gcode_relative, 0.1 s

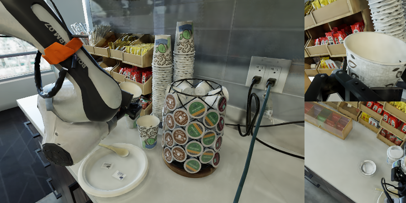R 583 -201 190, 100 3 -5, 1 -94 -34, 78. Camera 52 -484 447, 85 31 -42, 33 -94 -2

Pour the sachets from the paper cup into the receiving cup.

G91 G1 X0.1 Y9.7 Z-6.4 A-3.4 B1.7 C0.8 S78.5
